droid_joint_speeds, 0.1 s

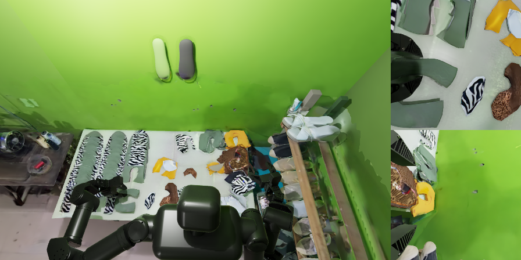R joints 23 -8 -46 -161 -26 62 37, 370 -328 233, 93 26 -26, 27 -96 -1, 94. L joints 68 58 56 -116 9 5 -73, 233 448 41, 10 -41 -91, -97 -23 0, 33. Camera -91 15 1328, 52 1 -85, 3 -100 1

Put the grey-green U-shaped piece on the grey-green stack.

[0.00, 0.00, 0.00, 0.00, 0.00, 0.00, 0.00, 0.00, -0.07, 0.19, -0.03, -0.37, 0.11, 0.54, 0.11, 0.69]
